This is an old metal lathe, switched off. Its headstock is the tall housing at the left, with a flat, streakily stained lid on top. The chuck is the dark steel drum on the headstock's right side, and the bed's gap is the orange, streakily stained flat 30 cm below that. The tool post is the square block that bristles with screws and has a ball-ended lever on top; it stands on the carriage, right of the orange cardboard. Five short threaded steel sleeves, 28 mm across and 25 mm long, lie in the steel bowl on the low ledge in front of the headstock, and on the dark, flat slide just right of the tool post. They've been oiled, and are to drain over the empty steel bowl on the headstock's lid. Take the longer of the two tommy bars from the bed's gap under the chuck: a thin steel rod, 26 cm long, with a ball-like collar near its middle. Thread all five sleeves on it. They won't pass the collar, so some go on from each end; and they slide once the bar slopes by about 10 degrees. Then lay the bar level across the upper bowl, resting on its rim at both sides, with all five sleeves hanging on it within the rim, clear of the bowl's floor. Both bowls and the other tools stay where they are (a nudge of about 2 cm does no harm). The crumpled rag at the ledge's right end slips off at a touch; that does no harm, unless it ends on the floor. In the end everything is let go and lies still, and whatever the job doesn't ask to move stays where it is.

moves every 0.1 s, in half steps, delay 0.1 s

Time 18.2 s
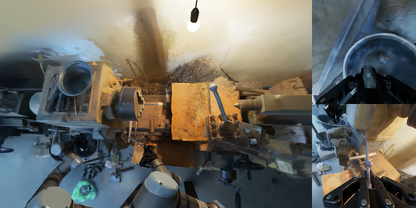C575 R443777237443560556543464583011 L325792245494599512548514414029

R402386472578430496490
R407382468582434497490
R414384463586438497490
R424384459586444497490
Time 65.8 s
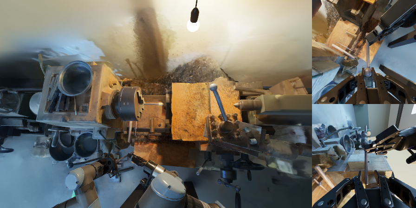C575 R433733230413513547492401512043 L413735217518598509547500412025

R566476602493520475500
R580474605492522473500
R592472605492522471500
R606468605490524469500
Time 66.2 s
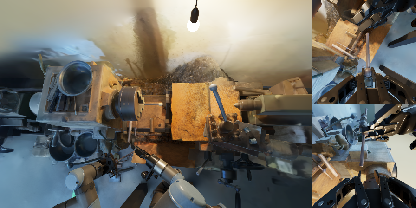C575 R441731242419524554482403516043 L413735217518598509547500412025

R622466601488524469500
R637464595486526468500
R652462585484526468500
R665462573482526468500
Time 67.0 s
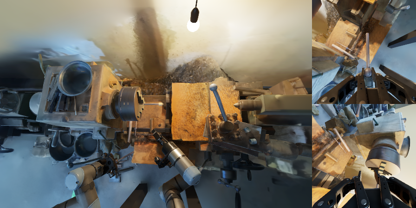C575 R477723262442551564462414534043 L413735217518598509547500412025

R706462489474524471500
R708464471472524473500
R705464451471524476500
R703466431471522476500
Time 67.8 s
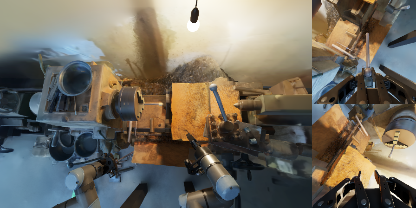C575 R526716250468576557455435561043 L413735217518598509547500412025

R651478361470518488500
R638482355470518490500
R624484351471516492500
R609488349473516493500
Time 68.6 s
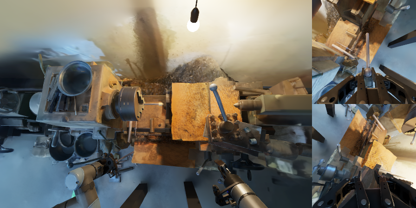C575 R555713216481589541460455580043 L413735217518598509547500412025

R546496385482510498500
R535496399486508500500
R527498414488506500500
R520498433490506499500
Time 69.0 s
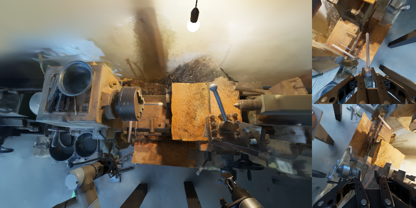C575 R561712203483592535463461585043 L413735217518598509547500412025

R514498450494504499500
R508498469
R506498481
R503498490
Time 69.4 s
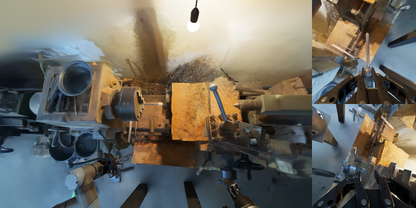C575 R562712197484593532465464586043 L413735217518598509547500412025

R501500494
hold
R504498503
R512488517494502501500
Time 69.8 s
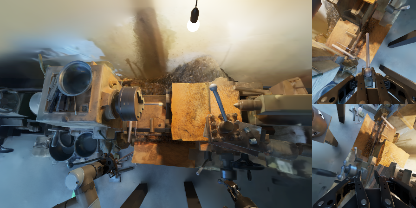C575 R562712197484593532465464586043 L413735217518598509547500412025

R525476537490504501500
R541460565484508502500
R560452591478512503500
R580450617472514504500
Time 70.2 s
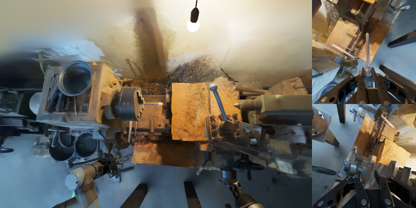C575 R566709202484595528467468589043 L413735217518598509547500412025

R599458638468516504500
R617472656464518505500
R633492666465518507500
R643514667465518507500
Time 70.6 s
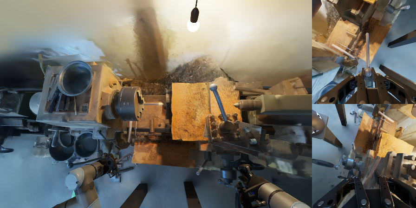C575 R578704218484597516474480594043 L413735217518598509547500412025

R648536660465518509500
R646554644467516508500
R635562624471514508500
R616564600477512507500
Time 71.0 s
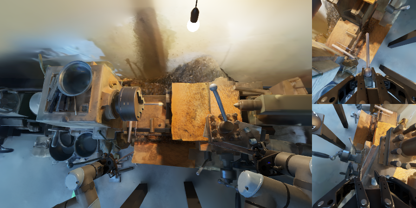C575 R595708237481598503481493598043 L413735217518598509547500412025

R588552571482508504500
R557538547488506504500
R534522528494504501500
R518512514
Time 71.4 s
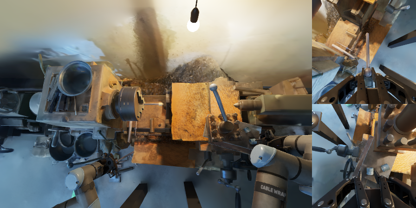C575 R605714245479598497485500599043 L413735217518598509547500412025

R509506507
R504502503
R502502504
hold
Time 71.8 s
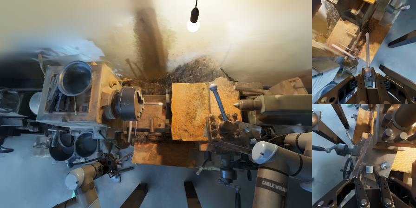C575 R606714245480598497485500599043 L413735217518598509547500412025

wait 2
L505496505
L517482520498504500490
L538458543498508500490
L566432570498514502490
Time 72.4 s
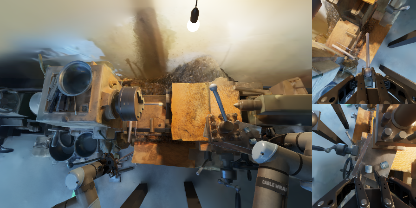C575 R606715246480598497485500599043 L415734218518598509546500411025

L599404594498520502490
L637380611498524502490
L681358620499530504490
L651386593498524502490
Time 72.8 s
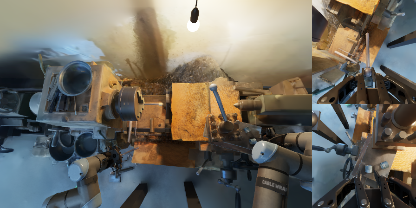C575 R606714246480598497485500599043 L427722230518598507539499408025

L685376587499526504490
L720366576499528504490
L681392557499522504490
L720380546499526504490
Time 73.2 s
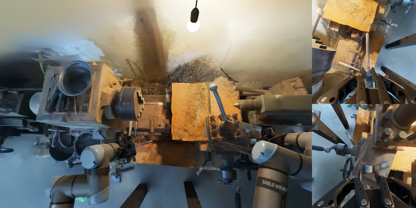C575 R606714246480598497485500599043 L450707241517599504528499404025

L749372526499530504490
L705398514500524502490
L735390494500526502490
L748388472500526502490
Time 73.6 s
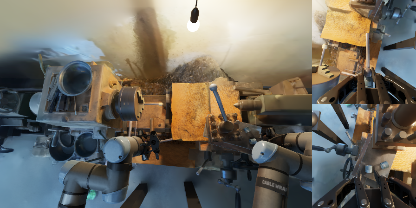C575 R606715246480598497485500599043 L476694244516599502517499402025

L700412470500522502490
L712410452500522502490
L708414437500522502490
L704418427500522502490
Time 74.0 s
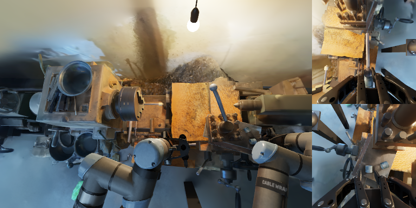C575 R606714246480598497485500599043 L502682240515599501508499400025

L682426424500520502490
L641444435500516502490
L593464454500510502490
L555480473
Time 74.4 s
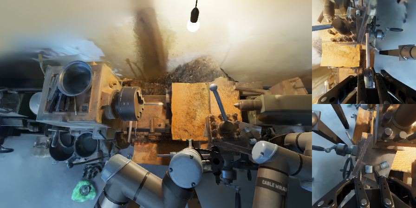C575 R606714246480598497485500599043 L522674232514599499500499400025

L528490486
L513496494
L506498497
hold
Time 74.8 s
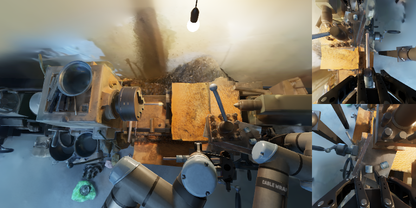C575 R606714246480598497485500599043 L526673230514599499499499400025

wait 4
R501510504
R501522508
R501534510
R500544512
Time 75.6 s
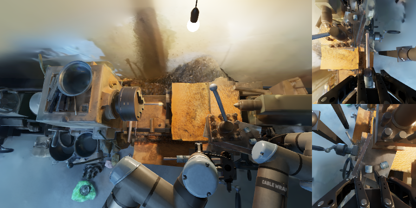C575 R606716246480598497485500599043 L526672230514599499499500400025

R500548514498502502500
R500542512
R497544508
R495544505
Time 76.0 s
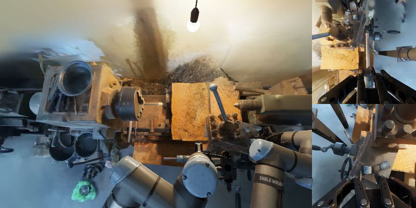C575 R606721248479598497486500599043 L526673230514599499499499400025

R492548501
R492550501
R492546499
R494534499500500500460
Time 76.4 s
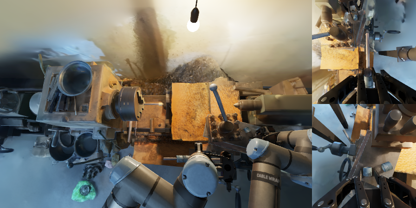C575 R605726248479598497486500599043 L526673230514599499499499400025

R496524499500500500460
R498514500500500500460
R498508500
R500506500500500500470
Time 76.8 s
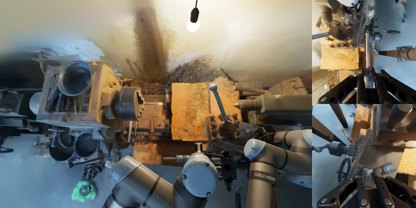C575 R605728248479598497486500599029 L526673230514599499499499400025

R500506500500500500471
R500506498498500500471
R500506498498500500471
R500506498
R500506498
R500506498
R500506498
R500494498
R500482498
R500482498
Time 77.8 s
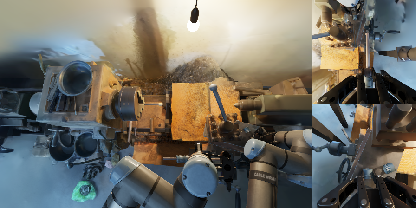C575 R604728248479598497486500599029 L526673230514599499499500400025

R501472496
R503466490
R504460483
R505456479
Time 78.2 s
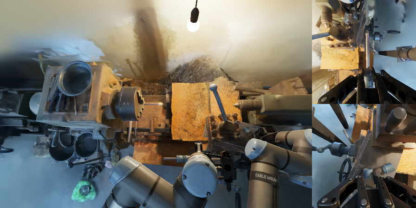C575 R604725247479598496486501599029 L526673230514599499499500400025

R507454477
R507454475
R507454475
R507454475
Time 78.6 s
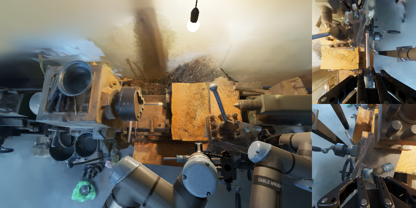C575 R605720244479598496486501599029 L526673230514599499499500400025

R507454475
R507454475
R507454475
R507454475
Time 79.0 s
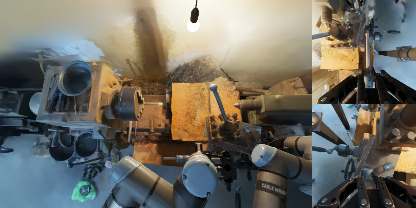C575 R605715241479598496486501599029 L526673230514599499499500400025

R506466481
R504476487
R503486494
R503492496
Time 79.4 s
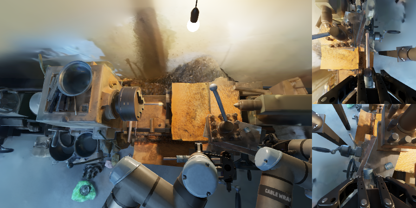C575 R605711239479598496486501599029 L526673230514599499499500400025

R502494498
R502496498
hold
hold
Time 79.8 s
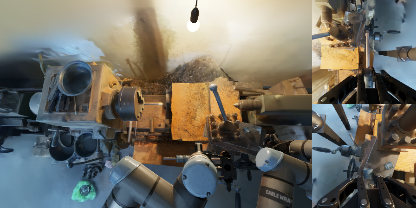C575 R606710239479598496486501599029 L526673230514599499499500400025

R496496502504502499490
R485488508510504497490
R467472512522506495490
R446454517533510494490
R422432520548512494490
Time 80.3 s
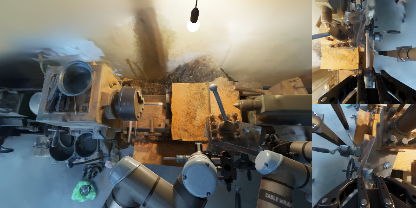C575 R604708240481598502488495599029 L526673230514599499499500400025

R401412517558514495490
R384396509568516497490
R371386499575516502490
R361380484579514506490
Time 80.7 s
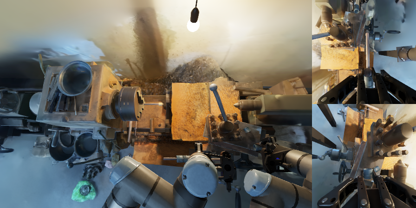C575 R592696242484595528494471595029 L526673230514599499499500400025

R357380470580510510490
R359384456578506514490
R368394445573504515490
R383410441565500516490
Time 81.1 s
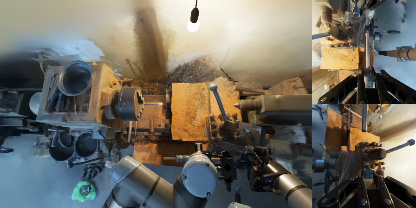C575 R576682238483580558499441581029 L526673230514599499499500400025

R402428442552498515490
R427450453538498511490
R451470468525498509490
R471484482515498504490
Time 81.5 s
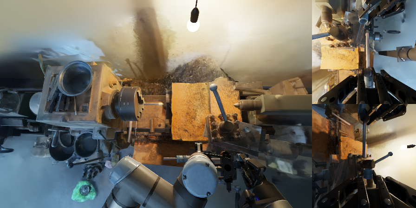C575 R565673232479565573503426567029 L526673230514599499499500400025

R483494490506498503490
R489500495
R494502499
R496504501
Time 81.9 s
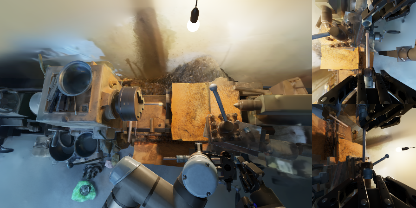C575 R563672231478562575503424564029 L526673230514599499499500400025

R496504501
hold
hold
hold
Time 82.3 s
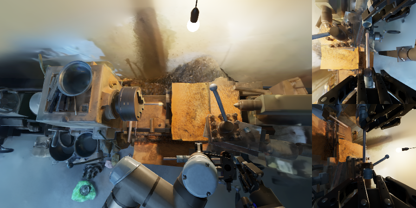C575 R563672231477562575503424565029 L526673230514599499499500400025

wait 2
R498510498500502502490
R493522495501502506490
R493524495501502506490
R491518495
R492510497
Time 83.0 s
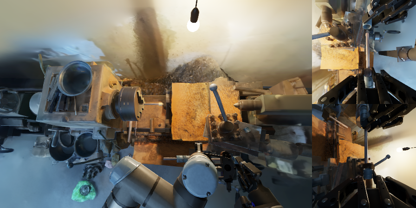C575 R562675230476562575505424565029 L526672230514599499499500400025

R490504497
R490500499
R480498499
R472496500
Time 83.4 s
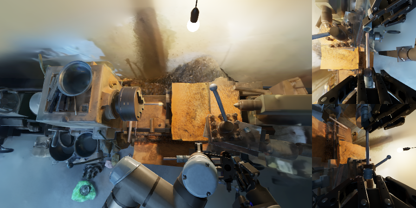C575 R561675230476562575506424565029 L526672230514599499499500400025

R462496499
R456496500
R454496500
R452496500
